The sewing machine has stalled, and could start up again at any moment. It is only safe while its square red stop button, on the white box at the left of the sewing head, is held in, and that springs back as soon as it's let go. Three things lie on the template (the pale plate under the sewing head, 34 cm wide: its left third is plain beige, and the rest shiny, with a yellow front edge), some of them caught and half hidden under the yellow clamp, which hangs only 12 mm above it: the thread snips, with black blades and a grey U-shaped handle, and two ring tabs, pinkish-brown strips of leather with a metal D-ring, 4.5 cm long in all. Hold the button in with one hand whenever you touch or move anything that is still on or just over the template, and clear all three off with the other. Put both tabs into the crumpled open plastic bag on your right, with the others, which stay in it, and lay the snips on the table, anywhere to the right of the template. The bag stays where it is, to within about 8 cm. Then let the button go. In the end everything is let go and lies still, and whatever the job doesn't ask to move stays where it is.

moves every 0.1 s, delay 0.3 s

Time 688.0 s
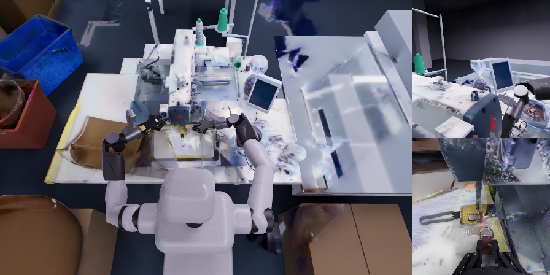C563 R487798416413548510511500599015e569746336 L456745403582509556556500417019e403773291

R501493502
R499496501
R499496501
R499496501
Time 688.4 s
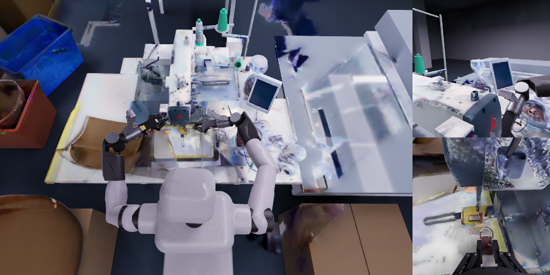C563 R489795416413548510511500599015e572745336 L456745403582509556556500417019e403773291

R500496502
R500497501
hold
hold
hold
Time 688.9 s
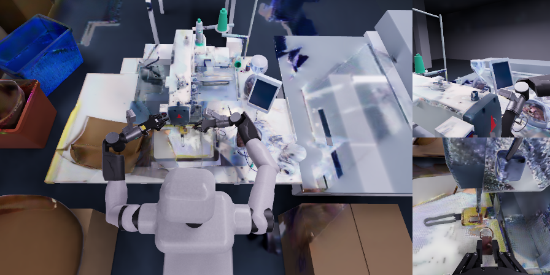C563 R489794416412547510511500599015e572745336 L456745403582509556556500417019e403773291

hold
R503499502e502500499
R511496505501504500490e509498497
R521492509502508500490e521496492
R533490509501510499490e530493488
R543489508501512498490e536489483
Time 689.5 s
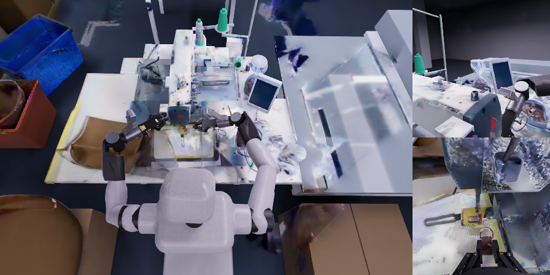C563 R490793417412547511513500599015e574745335 L456745403582509556556500417019e403773291

R550487505501514497490e542486477
R556489499500515496490e546483471
R559491491499516495490e546480465
R560494483498517495490e545477459
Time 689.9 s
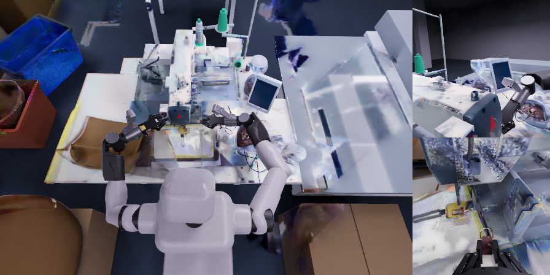C563 R503788422416547527529498596015e586741330 L456745403582509556556500417019e403773291

R559497474496517495490e542475455
R557501466494517494490e536474452
R552503460494516494490e530474450
R545505456493515494490e524475451
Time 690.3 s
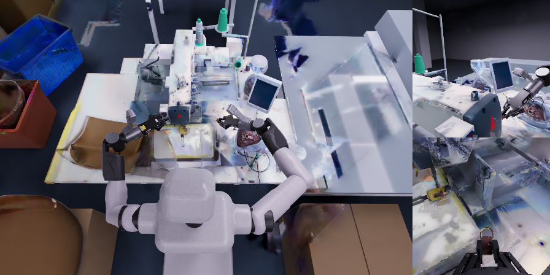C563 R527784420428552546552497585015e604733316 L456745403582509556556500417019e403773291

R539508455492513494490e518477454
R532507457493511495490e512479459
R525506462494510496490e508482465
R517504470496507497490e505487474
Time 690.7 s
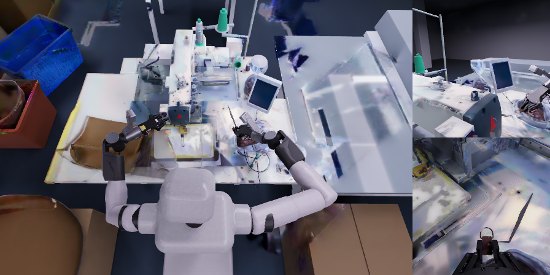C563 R548785406445562556571499571015e616723298 L456745403582509556556500417019e403773291

R509503481497503498490e502493484
R503502492e501497494
R500501498
hold
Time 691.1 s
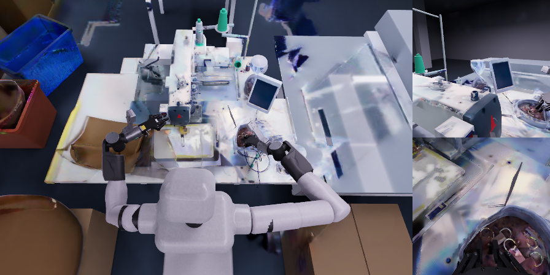C563 R557787393455569557579500562015e620717286 L456745403582509556556500417019e403773291

hold
R500502499
R500502499
hold
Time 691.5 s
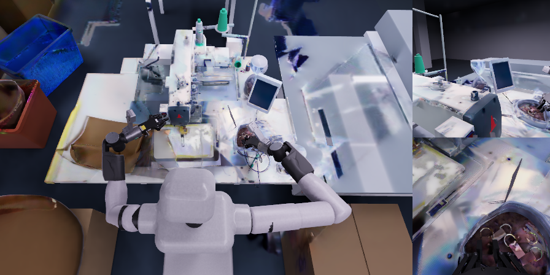C563 R558787392456569557579500561015e620716284 L456745403582509556556500417019e403773291

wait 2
R500504500
R500509500
R500510499
R500510499
R500509500
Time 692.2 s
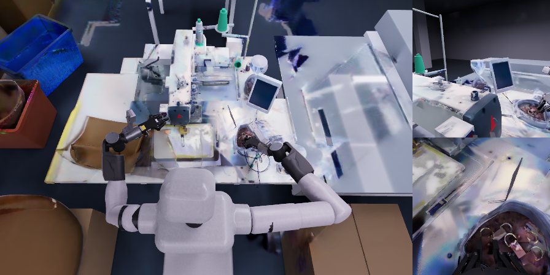C563 R558788392456569557579500561015e620717285 L456745403582509556556500417019e403773291

R499509500
R499508500
R500505500500500500516
R500503499500500500516
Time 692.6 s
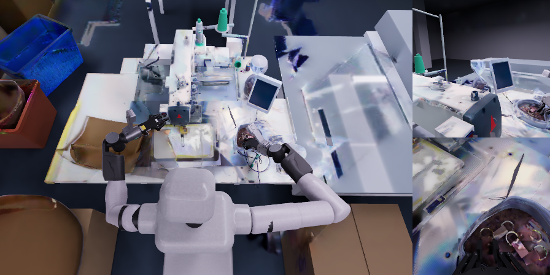C563 R558791392456569557579500561015e620717285 L456745403582509556556500417019e403773291

R500501500500500500512
hold
R500495500
R500489500
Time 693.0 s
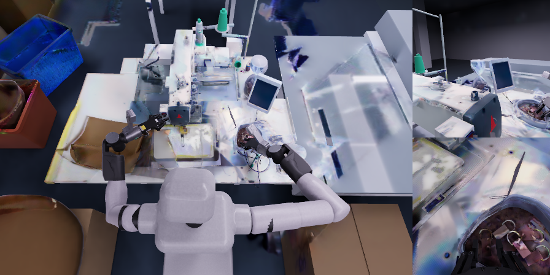C563 R558793392456569557579500561028e620718286 L456745403582509556556500417019e403773291

R500484501501500500510
R500483502501500500510
R500489501501500500506
R500493501
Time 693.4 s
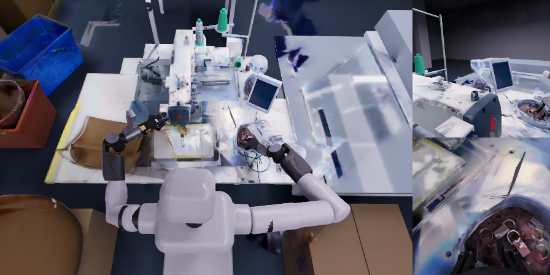C563 R558791391456570556579500561030e620717285 L456745403582509556556500417019e403773291

R500497501
R500498501
R500498501
R500498501
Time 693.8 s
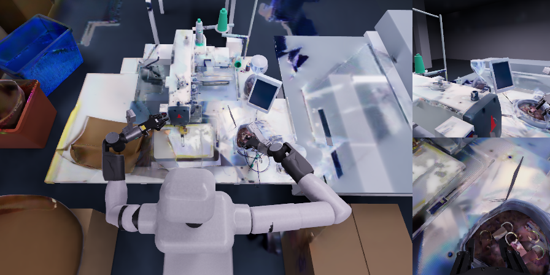C563 R558788391456570557579500561038e620716284 L456745403582509556556500417019e403773291

R500498501
hold
hold
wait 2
R498500502e500501502
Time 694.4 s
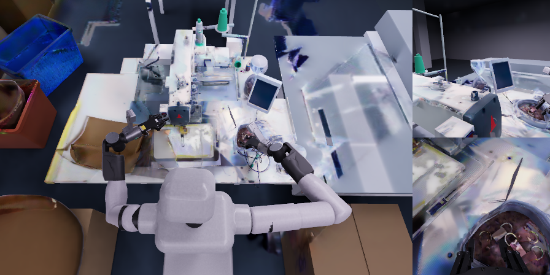C563 R558788391456569557579500561038e620717285 L456745403582509556556500417019e403773291

R491499508501501501500e499503507
R481499515503501503500e498507515
R470500520504501505500e496510523
R462500524504502506500e494512530
R453499527505503506500e490514536
R447498528505504506500e486515541
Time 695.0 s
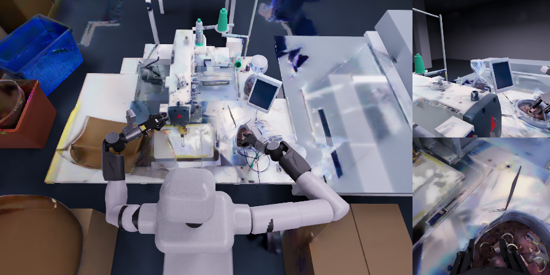C563 R553786396455566561580500559038e619718289 L456745403582509556556500417019e403773291

R441499526504504507500e482515545
R437500524503505507500e477515547
R435501520502506506500e472514549
R433503515500506506500e466512549
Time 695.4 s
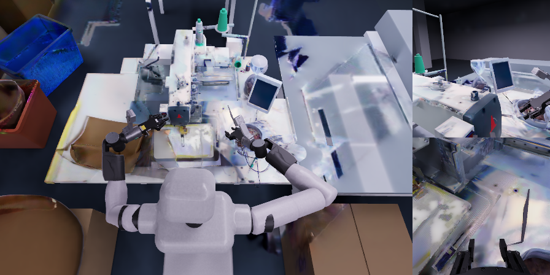C563 R535785407454557568584504554038e614724302 L456745403582509556556500417019e403773291

R433505509499506504500e462509548
R436507502498507502500e457506546
R438509494497507501500e454504542
R443510488496507499500e452502538
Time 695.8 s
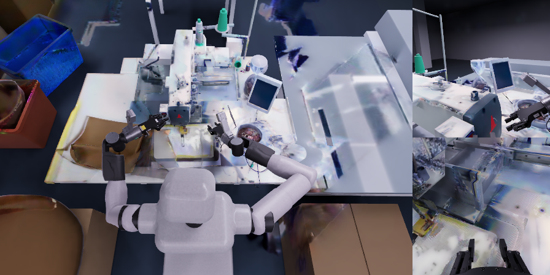C563 R511785415458552575590511543038e602729321 L456745403582509556556500417019e403773291

R448511483496507497500e450499533
R454511479496506496500e450497528
R460511475496506495500e452496523
R468510474497506494500e454496518
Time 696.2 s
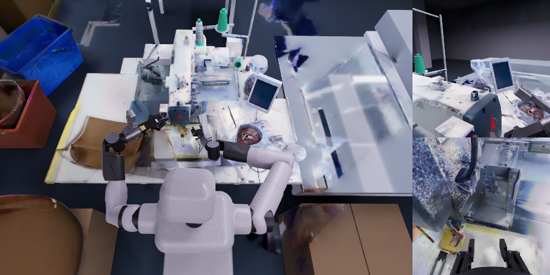C563 R489789412468555577595513530038e584730336 L456745403582509556556500417019e403773291

R473508474497505494500e458495514
R479507476498504494500e464495510
R485505481499503494500e471496507
R490504485499502495500e479497504
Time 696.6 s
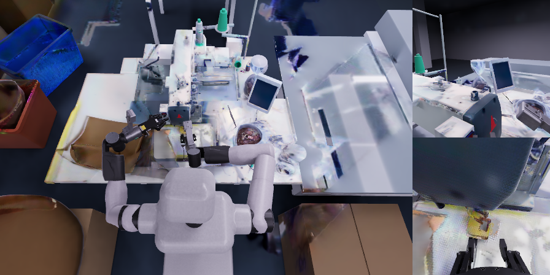C563 R476793402481562577598507518038e565729344 L456745403582509556556500417019e403773291

R493502491e487498502
R496501496e495499501
hold
hold
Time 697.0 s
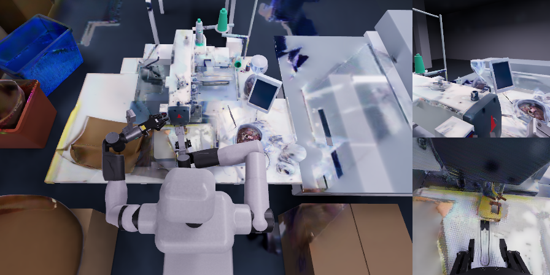C563 R472795395490564576599501513038e555727346 L456745403582509556556500417019e403773291

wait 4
R500504504500501500500
R500507509
R500510509
R500512507499501500500e492497501
R499511505e492495502
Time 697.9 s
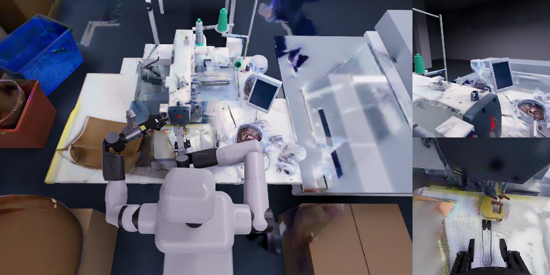C563 R471795395490564577599500513038e553727346 L456745403582509556556500417019e403773291

R499505506
R500503503501500500468
R500502501500500500468
R499501499500500500480
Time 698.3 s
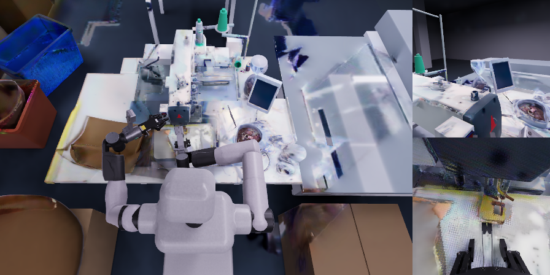C563 R471799398491564576599500511038e551727347 L456745403582509556556500417019e403773291

hold
hold
hold
R500500494
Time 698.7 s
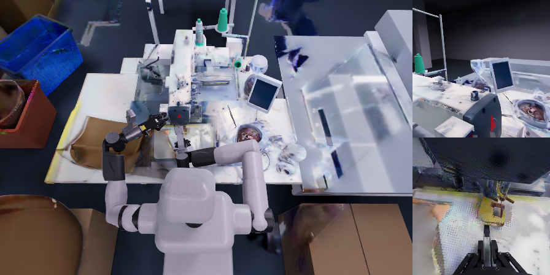C563 R471800399491564576599500511011e550727347 L456745403582509556556500417019e403773291

R500499490
R501498487e498489502
R502497488e497487503
R501496494
R500493497
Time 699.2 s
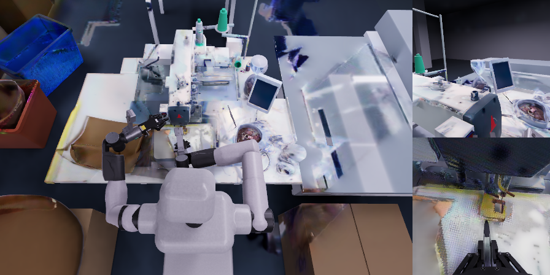C563 R471800396491564576599501511011e550726347 L456745403582509556556500417019e403773291

R501490498
R500486499e499483502
R501485501e498480502
R500484502
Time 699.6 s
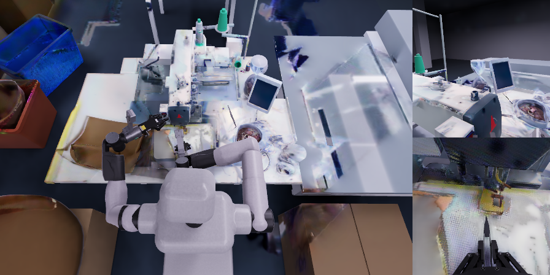C563 R471798393491564576599500511011e550723347 L456745403582509556556500417019e403773291

R500485501
R500486501
R500485502e498481501
R501490501e498484501
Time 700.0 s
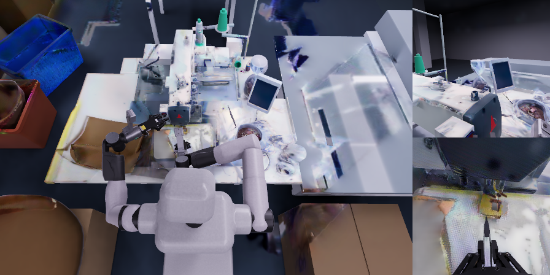C563 R472793393491564576599500511011e549717348 L456745403582509556556500417019e403773291

R500493502
hold
hold
hold
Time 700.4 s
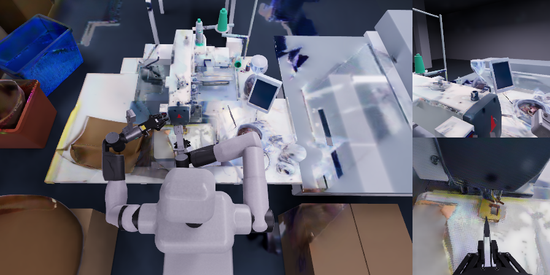C563 R472789393491564576599501511011e549713348 L456745403582509556556500417019e403773291

R503500500e503500500
R512503501499500500490e513504499
R525506503498501501490e528509497
R538510503498502502490e541514494
R548512501498503502490e550518488
R557514497497504501490e556520482
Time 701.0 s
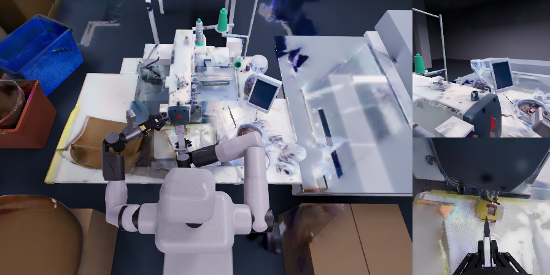C563 R475789393491564576599500512011e553714348 L456745403582509556556500417019e403773291

R562514493498504501490e561520474
R565512489499504501490e561518467
R566511485499505501490e559515461
R564507482499505500490e554512456
